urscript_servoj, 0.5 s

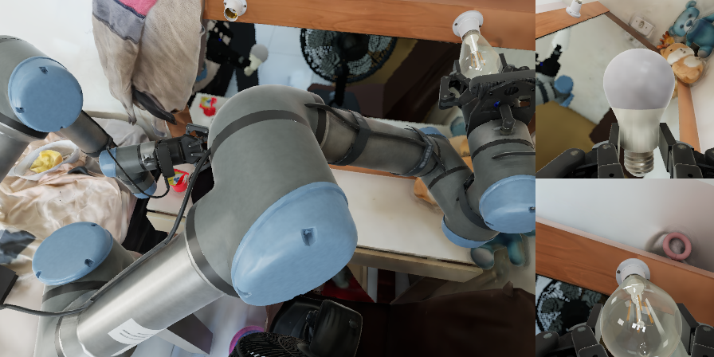R joints -159 -139 -71 36 154 -14, 369 -900 567, 99 -9 5, -10 -95 31, 63. L joints -123 -155 -105 82 50 53, 387 -389 274, 29 -95 3, -53 -19 -82, 35. Camera -163 -570 913, 57 6 -82, 10 -99 -1
servoj([-2.7813, -2.4244, -1.2381, 0.6204, 2.6915, -0.2367]) # right
rq_move(72) # right
servoj([-2.1434, -2.7039, -1.8289, 1.4391, 0.8708, 0.9181]) # left
rq_move(154) # left

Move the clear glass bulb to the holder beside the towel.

servoj([-2.7882, -2.4193, -1.2455, 0.6162, 2.7025, -0.7673]) # right
rq_move(185) # right
rq_move(255) # left
